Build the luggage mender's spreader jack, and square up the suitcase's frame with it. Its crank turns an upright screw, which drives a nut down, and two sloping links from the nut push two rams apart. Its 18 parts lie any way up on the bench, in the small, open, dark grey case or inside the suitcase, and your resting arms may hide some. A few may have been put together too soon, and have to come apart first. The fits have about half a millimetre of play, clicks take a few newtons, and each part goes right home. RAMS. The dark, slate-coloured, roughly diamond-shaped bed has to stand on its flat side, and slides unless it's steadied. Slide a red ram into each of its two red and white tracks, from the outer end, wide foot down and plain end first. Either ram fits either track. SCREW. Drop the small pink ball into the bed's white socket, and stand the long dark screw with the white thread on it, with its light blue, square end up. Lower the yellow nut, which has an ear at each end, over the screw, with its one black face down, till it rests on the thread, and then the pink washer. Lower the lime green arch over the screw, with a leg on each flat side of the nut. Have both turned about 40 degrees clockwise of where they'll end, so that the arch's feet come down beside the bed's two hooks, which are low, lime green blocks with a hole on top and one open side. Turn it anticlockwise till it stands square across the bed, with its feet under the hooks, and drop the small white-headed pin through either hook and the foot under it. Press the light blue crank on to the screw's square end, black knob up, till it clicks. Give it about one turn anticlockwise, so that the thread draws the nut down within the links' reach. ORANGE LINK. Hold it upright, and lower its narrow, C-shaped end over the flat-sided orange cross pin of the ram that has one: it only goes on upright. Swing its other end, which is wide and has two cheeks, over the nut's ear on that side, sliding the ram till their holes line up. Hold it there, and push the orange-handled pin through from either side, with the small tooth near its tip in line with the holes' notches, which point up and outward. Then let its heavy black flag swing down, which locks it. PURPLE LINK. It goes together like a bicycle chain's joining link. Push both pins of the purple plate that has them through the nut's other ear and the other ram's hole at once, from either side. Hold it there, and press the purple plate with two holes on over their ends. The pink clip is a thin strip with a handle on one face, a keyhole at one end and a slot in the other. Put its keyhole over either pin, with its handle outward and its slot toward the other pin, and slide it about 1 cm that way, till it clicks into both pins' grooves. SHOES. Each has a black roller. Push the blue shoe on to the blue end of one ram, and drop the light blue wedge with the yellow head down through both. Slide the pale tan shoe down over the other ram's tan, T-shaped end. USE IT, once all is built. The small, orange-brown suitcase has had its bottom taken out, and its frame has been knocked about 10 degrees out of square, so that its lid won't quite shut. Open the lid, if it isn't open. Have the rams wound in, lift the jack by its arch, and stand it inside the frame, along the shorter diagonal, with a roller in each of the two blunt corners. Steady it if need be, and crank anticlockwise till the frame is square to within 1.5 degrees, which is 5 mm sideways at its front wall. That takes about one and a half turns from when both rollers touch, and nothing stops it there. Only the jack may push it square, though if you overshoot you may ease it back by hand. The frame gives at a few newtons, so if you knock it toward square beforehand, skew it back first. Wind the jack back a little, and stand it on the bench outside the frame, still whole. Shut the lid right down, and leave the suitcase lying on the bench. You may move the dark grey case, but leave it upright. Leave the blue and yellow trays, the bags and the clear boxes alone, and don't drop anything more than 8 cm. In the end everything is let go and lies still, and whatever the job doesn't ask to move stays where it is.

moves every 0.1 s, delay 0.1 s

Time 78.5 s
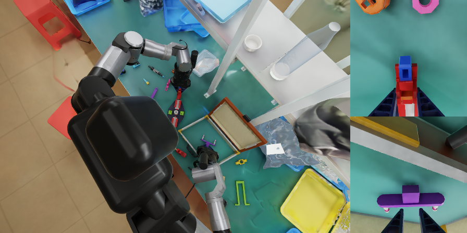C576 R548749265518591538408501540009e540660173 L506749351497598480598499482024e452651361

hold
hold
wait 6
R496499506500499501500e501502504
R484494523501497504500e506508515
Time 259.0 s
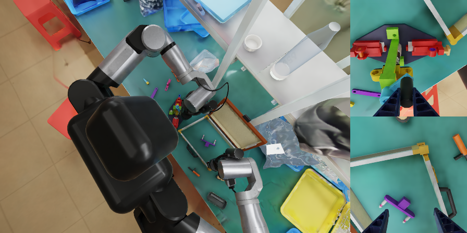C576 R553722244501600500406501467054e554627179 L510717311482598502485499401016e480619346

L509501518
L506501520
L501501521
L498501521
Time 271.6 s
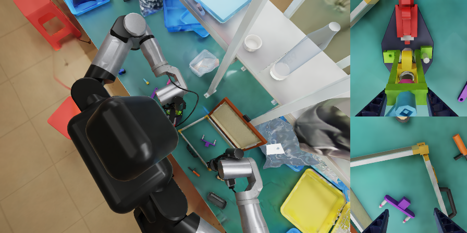C576 R553722244501600500406501467054e554627179 L498721316500600500401499516046e461627361

L500503500
hold
hold
hold
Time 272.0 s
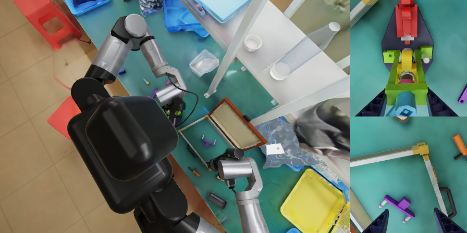C576 R553722244501600500406501467054e554627179 L498722316499600500401499516046e462628361

hold
L501502501
L501504501
L500505500
L499505500
L500505500
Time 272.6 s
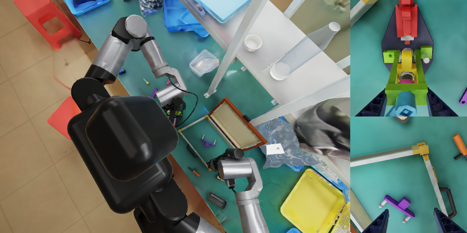C576 R553722244501600500406501467054e554627179 L498724316500600500401500516046e462629361

L500505500
L500504500
hold
hold
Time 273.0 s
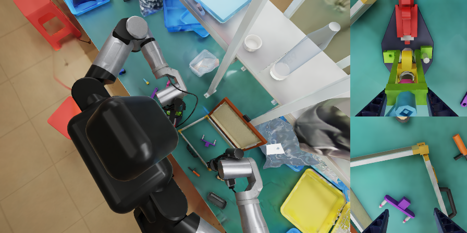C576 R553722244501600500406501467054e554627179 L498725316500600500401500515046e462630361

hold
hold
L500500500500500501514
L500500500500500500509
L500500500500500500507
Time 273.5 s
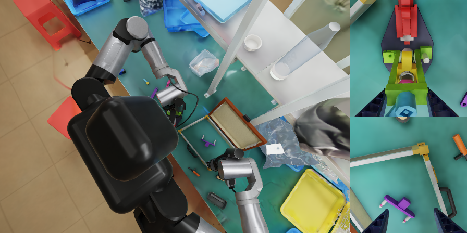C576 R553722244501600500406501467054e554627179 L498725316500600500401500515055e462630361

hold
hold
hold
L500490500
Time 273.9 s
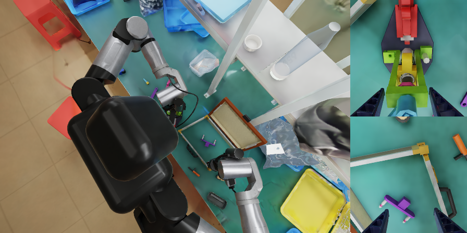C576 R553722244501600500406501467054e554627179 L498725316499600500401499515055e462629361

L500481500
L502473500500500499476
L501469500500500499476
L501461500500500499486
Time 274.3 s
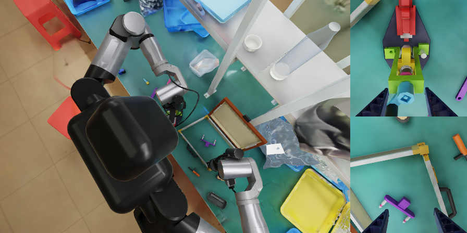C576 R553722244501600500406501467054e554627179 L498715316499600500401499515033e460624362

L501456500
L503454501
L503454501
L503472501
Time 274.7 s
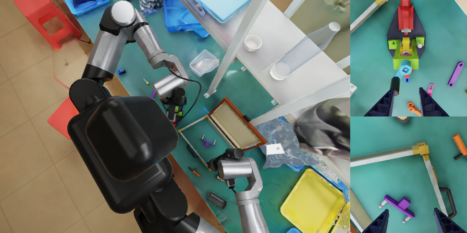C576 R553722244501600500406501467054e554627179 L497697316499600500401499515031e458615362

L503491501
hold
hold
L502501503e501501500
L511506508500496500500e503506500
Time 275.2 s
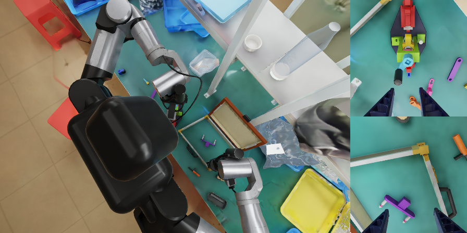C576 R553722244501600500406501467054e554627179 L499695316500600500401500515031e457613362

L521515517501491499500e505513500
L528524527502487499500e507519500
L530532538503484500500e507524500
L528540549505481501500e507529500
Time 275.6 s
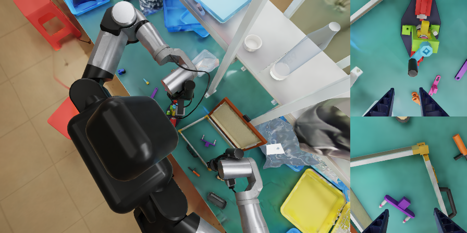C576 R553722244501600500406501467054e554627179 L510703327502600503400502499031e459620362

L520547558507480501500e506532499
L510551566509480503500e504534499
L498554570511480505500e504535497
L487553570513482506500e502534496
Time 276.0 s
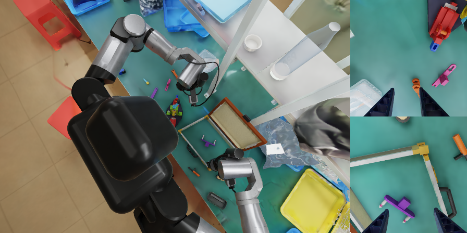C576 R553722244501600500406501467054e554627179 L516723353497599516404501472031e461632361

L477548566513484506500e500532496
L471541559512487507500e498528495
L470533549511490507500e499524495
L475524536508492505500e499518496
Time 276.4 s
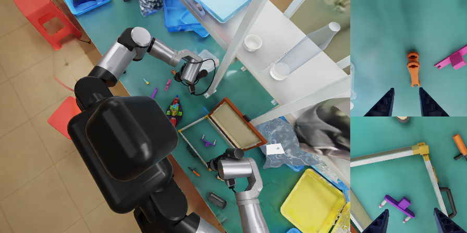C576 R553722244501600500406501467054e554627179 L506739377484593532411500455031e462643359

L483514521505495503500e498511498
L493506508e499505499
L498503500
hold
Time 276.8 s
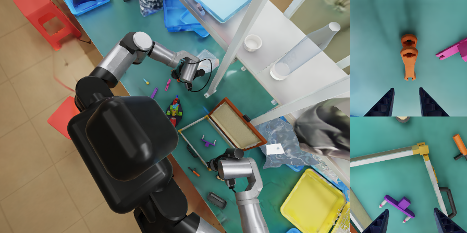C576 R553722244501600500406501467054e554627179 L502743383480591535413500451031e461647358

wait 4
L498510500
L497518500
L496517500
L498513501
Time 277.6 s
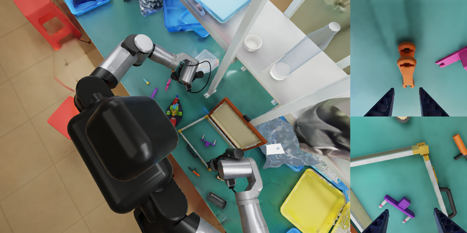C576 R553722244501600500406501467054e554627179 L501748383480591535413500451031e462650357

L499512501
L499511501
L499509501
L499507501
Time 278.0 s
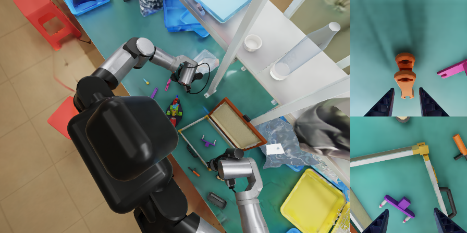C576 R553722244501600500406501467054e554627179 L501752383480591535413500451031e462652356

L499506501
L499505501
L500505501
L500505501
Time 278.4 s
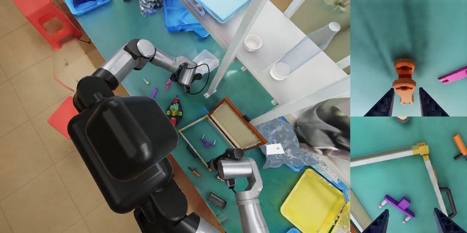C576 R553722244501600500406501467054e554627179 L500754383480591535413500451031e463654355

L500504501
L499503501499500500469
L500501500499500500469
L500500500500500500482
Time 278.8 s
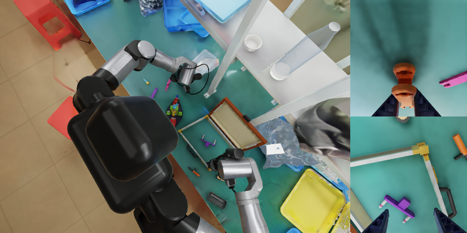C576 R553722244501600500406501467054e554627179 L500755384480591535413499451014e463654355

L500500500500500500487
L501500500500500500487
L501500499500500500487
hold
hold
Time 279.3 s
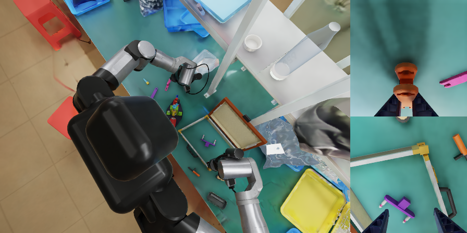C576 R553722244501600500406501467054e554627179 L500755384479591535413499451014e462652356

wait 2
L500480500
L500460500
L503449502
L503450499
L502470500
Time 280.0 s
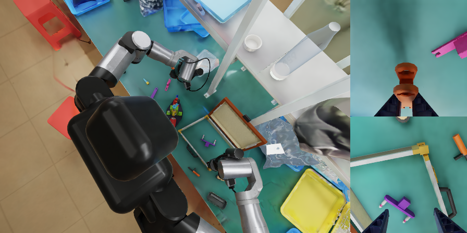C576 R553722244501600500406501467054e554627179 L500738384479591535413499451014e460645360

L503490501
hold
hold
hold
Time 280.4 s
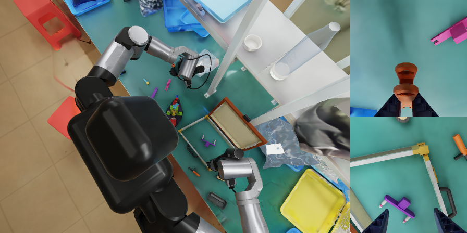C576 R553722244501600500406501467054e554627179 L500736384480591535413499451014e458642362

hold
L500502497498500499490e497500501
L501508487493499496490e491501504
L502515474487497491490e482502508
L504518461481496486490e473502510
L507514451477494483490e466501512
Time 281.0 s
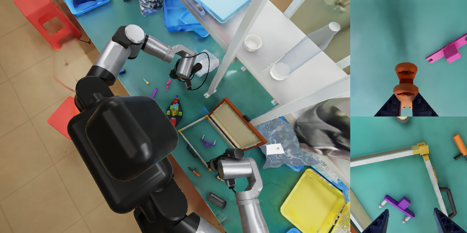C576 R553722244501600500406501467054e554627179 L502741374490598518415501448014e451642364

L512504446475492480490e462500511
L517491445474490477490e458498510
L520477448474488476490e455495508
L521464454476486476490e455492505
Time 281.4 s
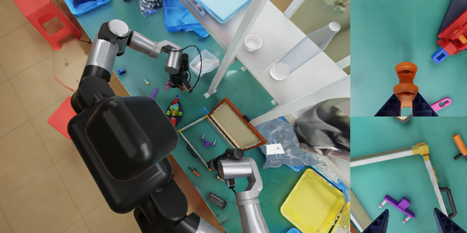C576 R553722244501600500406501467054e554627179 L509738352522596481424505435014e435641368

L521454462478486477490e457489503
L519448469480487478490e460486501
L516446477483487480490e465484499
L511450484487488484490e470484498
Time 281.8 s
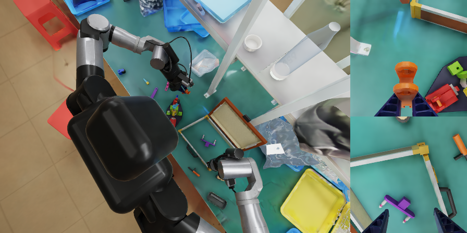C576 R553722244501600500406501467054e554627179 L517717339556574464442505419014e420636369

L508457488489491487490e477486497
L505468491492493491490e484489497
L502482496496496495490e491493498
L501492497e496497499
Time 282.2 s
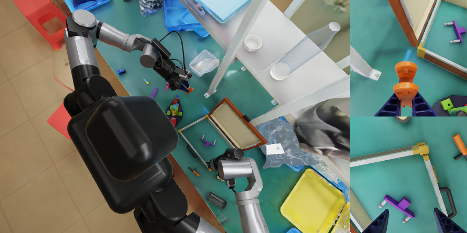C576 R553722244501600500406501467054e554627179 L520704335570562463451503413014e412632368

L500498500
hold
hold
hold
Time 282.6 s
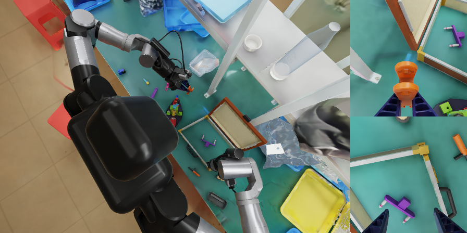C576 R553722244501600500406501467054e554627179 L520703335570561463451503413014e411632368

L499502499499499500490e499501500
L498508498498498498490e498504499
L496517496496496497490e496509498
L492526494494494497490e494514497
L488531495495492496490e492516496
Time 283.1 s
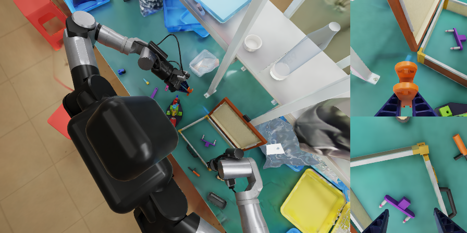C576 R553722244501600500406501467054e554627179 L519708334575556464456501410014e410635367

L484535498495490496490e490517495
L479537499496488497490e489518494
L475538502497487498490e490515494
L472536502499488500490e489515493
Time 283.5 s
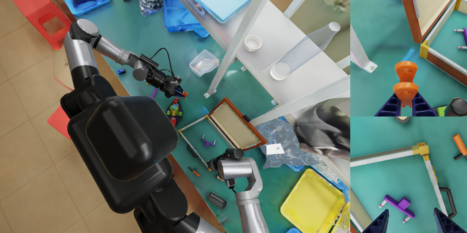C576 R553722244501600500406501467054e554627179 L512722334583549474471499404014e406641365

L473531503500489501490e489514493
L478523502500491501490e491510494
L485515501500494501490e495506496
L493507500e498502499
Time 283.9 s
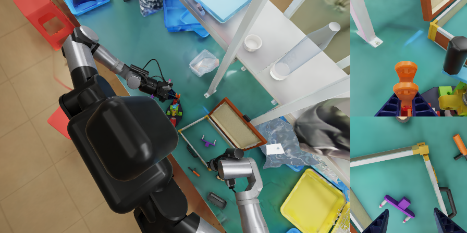C576 R553722244501600500406501467054e554627179 L503731335585550485483499401014e403645363

L498502500
hold
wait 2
L499504499500500500507
L499508499499499501500
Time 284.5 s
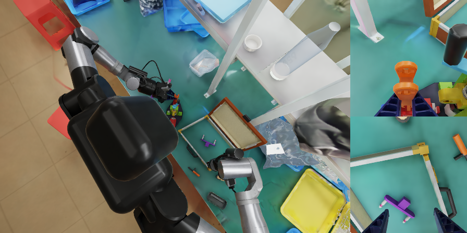C576 R553722244501600500406501467054e554627179 L503732335585550486484499401014e403646362

L498509500
L499507500
L500506500
L500506500e508500503
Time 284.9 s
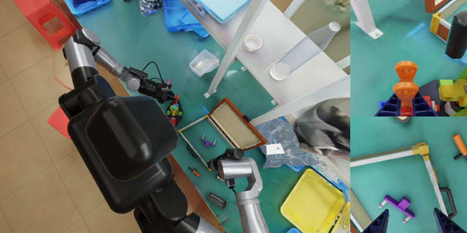C576 R553722244501600500406501467054e554627179 L503735335585551486485498401014e403647362

L499505500e508500503
L500505500
L500505500
L500505501
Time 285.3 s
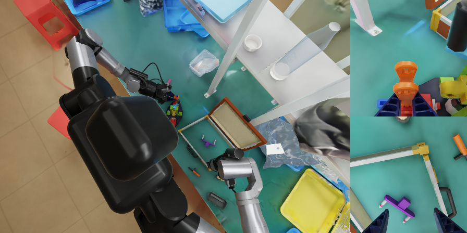C576 R553722244501600500406501467054e554627179 L503737335585551486485498401014e405648363

L500506501
L500506500
L499504500
L498503500e504499502
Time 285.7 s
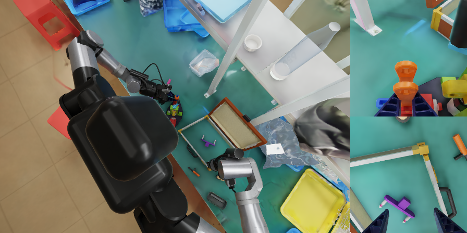C576 R553722244501600500406501467054e554627179 L503738335585550486485498401014e406649362

L498503500e504498502
L498503500
L497503500
L497503500
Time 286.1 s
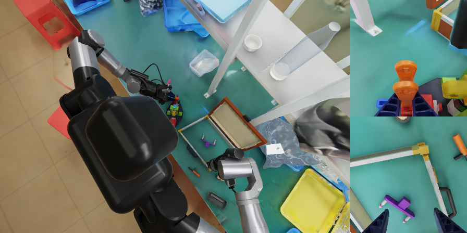C576 R553722244501600500406501467054e554627179 L503738335585550486485498401014e406649363

L497503500
L498503500
L498503500
L498503500
L498503500
L498503500
L498503500
L498502499505501498490
L498501498509502496490
L497501497511501497490
L497502497513500498490
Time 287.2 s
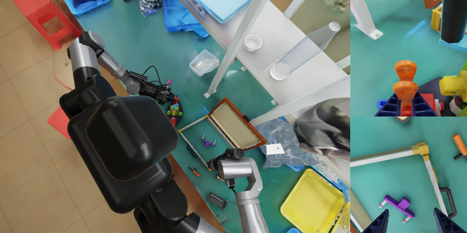C576 R553722244501600500406501467054e554627179 L503738335587548490483511402014e410650363

L498502495513500498490
L498502495513502496490e562495513
L497502497509503498490e538498506
L498502499503502500490
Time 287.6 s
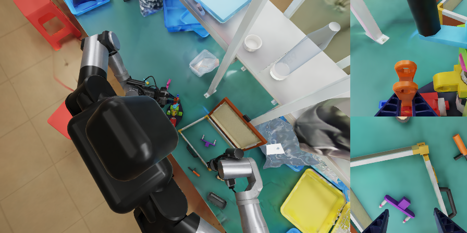C576 R553722244501600500406501467054e554627179 L502739334590544497484526405014e422650366

hold
hold
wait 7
L499501500500500501514
hold
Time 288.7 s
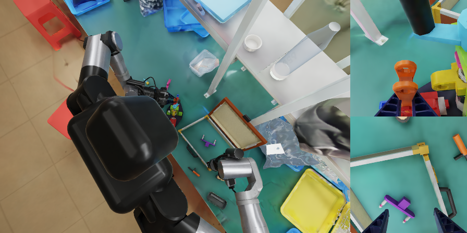C576 R553722244501600500406501467054e554627179 L502739334589545497484526405015e424650366

hold
L502497500500500499492
L502498500500500499491
L502498500500500499494
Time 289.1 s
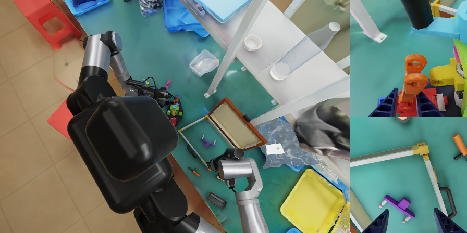C576 R553722244501600500406501467054e554627179 L502739334589545497483526405018e424650366

hold
hold
hold
L500500500499502495500
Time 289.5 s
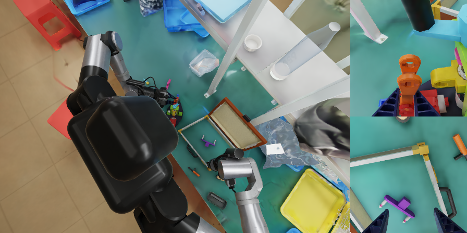C576 R553722244501600500406501467054e554627179 L502739334589545497483526405018e424651366

L500499499499503491500
L498503501499503490500
L499502501498503489500e485520490
L498503502500501494500e485513493
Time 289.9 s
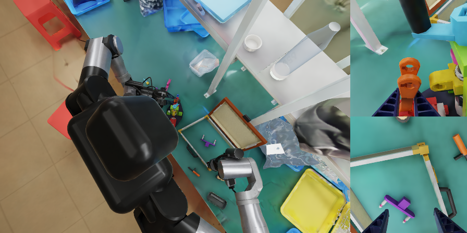C576 R553722244501600500406501467054e554627179 L503738332595530490482525405018e423654364

L497504504
hold
hold
hold
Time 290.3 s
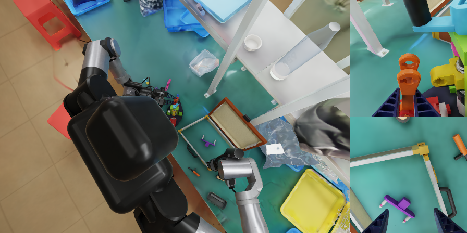C576 R553722244501600500406501467054e554627179 L502739334595529491483526405018e418657363

Le485502497
Le472505492
L498501502e466506489
L499500502e465507486
L496503501e463508482
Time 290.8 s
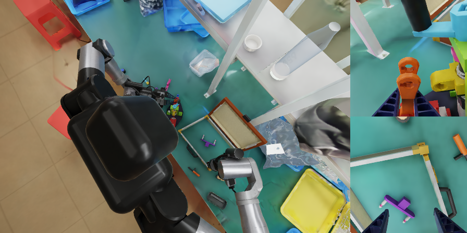C576 R553722244501600500406501467054e554627179 L504737333596527492484526405018e411659360

L493505501e461509479
L492506502501501503500e460511475
L493505504502500503500e458513470
L494504506e455516463
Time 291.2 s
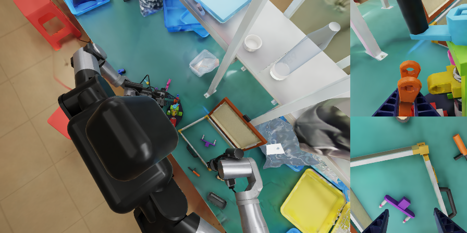C576 R553722244501600500406501467054e554627179 L504738332596527490483524404018e403662355

L493505508503499503500e452519455
L491506512503499503500e450521448
L489507515504498504500e449523441
L487510521505497505500e451522440
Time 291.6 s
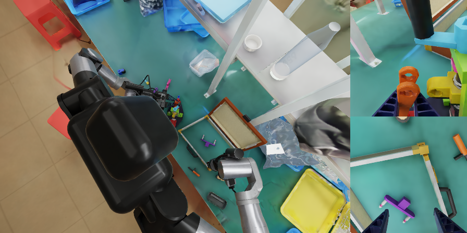C576 R553722244501600500406501467054e554627179 L506735327596523486481522404018e398666350

L484514527507496506500e455518446
L481517533508494508500e459513452
L480519538509493509500e464509459
L479520540510492509500e468506465
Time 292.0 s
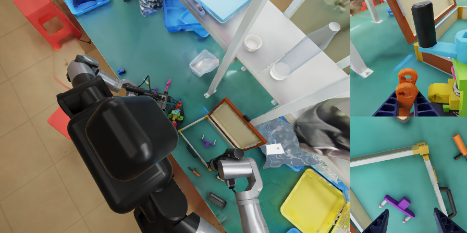C576 R553722244501600500406501467054e554627179 L508734323596521482478520404018e394670344

L478521541510492509500e472502471
L478520540509492509500
L479520538508492509500
L480518532508494508500
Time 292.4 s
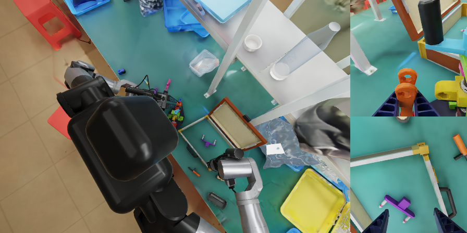C576 R553722244501600500406501467054e554627179 L507734326596522485480521404018e391671339

L481517530508495508500
L480517530508495508500
L480517530507495508500
L481517530507495508500
L486511527506495505500
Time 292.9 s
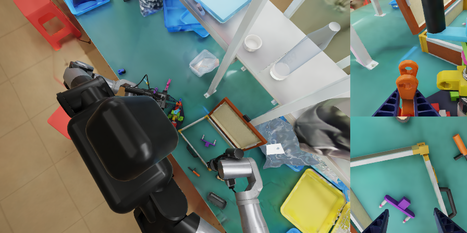C576 R553722244501600500406501467054e554627179 L504738328595527487480523405018e389671339

L492504522504496503500
L496501516503497501500
L498500509e496500495
L498501505
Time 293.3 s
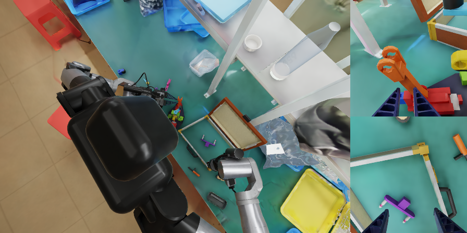C576 R553722244501600500406501467054e554627179 L503738333595529490483526405018e388670338

L499501504
L500500502
hold
hold
